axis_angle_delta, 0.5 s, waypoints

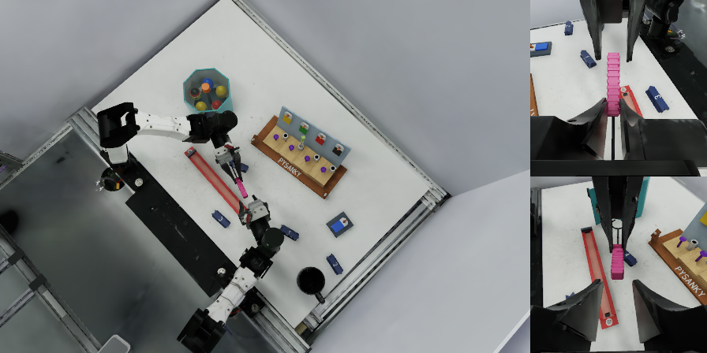R 224 -126 172, 34 93 -16, 94 -35 -1, 38. L 252 -48 157, -34 -92 -17, -94 35 0, 17. Camera 116 -321 1487, 15 16 -98, 72 -70 0

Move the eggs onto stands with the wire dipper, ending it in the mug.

right position: 1.2 3.2 -0.4; rotation: -0.67 -0.69 -0.26 0.4; gripper: 3.8
left position: 0.0 0.0 0.0; rotation: 0.41 -0.34 0.84 0.1; gripper: 0.0
